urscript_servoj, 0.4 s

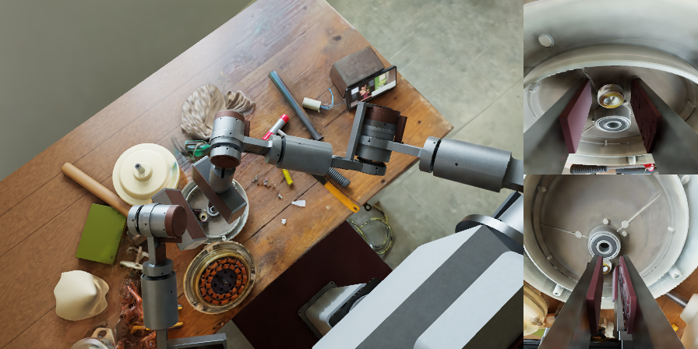R joints 154 -112 -129 -43 35 95 136, 464 96 68, 1 22 -97, -100 2 0, 12. L joints -112 -95 126 -91 -27 101 -124, 477 145 20, -5 -34 -94, 99 -17 0, 31. Camera 206 153 1206, 21 -18 -96, -65 -76 0
servoj([2.6844, -1.9494, -2.2448, -0.7541, 0.6172, 1.6630, 2.3775]) # right
rq_move(219) # right
servoj([-1.9622, -1.6632, 2.1964, -1.5951, -0.4728, 1.7703, -2.1725]) # left
rq_move(161) # left

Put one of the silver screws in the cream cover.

servoj([2.6541, -1.8146, -2.2496, -1.0818, 0.7023, 1.9098, 2.2360]) # right
rq_move(188) # right
rq_move(164) # left
